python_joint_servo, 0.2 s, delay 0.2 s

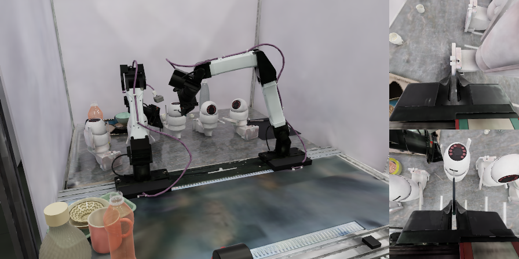R joints 72 109 96 -53 47 58, 231 72 186, 78 4 -62, 6 -100 0, 7. L joints -6 123 79 -14 56 52, 453 132 50, 21 -86 -46, -97 -25 1, 10. Camera -951 423 584, 88 -30 -37, -32 -95 0
right.servo_j([1.256, 1.901, 1.683, -0.926, 0.815, 1.010])
right.gripper.move(0.007)
left.servo_j([-0.099, 2.149, 1.385, -0.236, 0.984, 0.902])
left.gripper.move(0.010)

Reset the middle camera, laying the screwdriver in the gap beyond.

right.servo_j([1.274, 1.893, 1.678, -0.959, 0.833, 1.042])
right.gripper.move(0.000)
left.servo_j([-0.102, 2.152, 1.387, -0.244, 0.983, 0.908])
left.gripper.move(0.000)
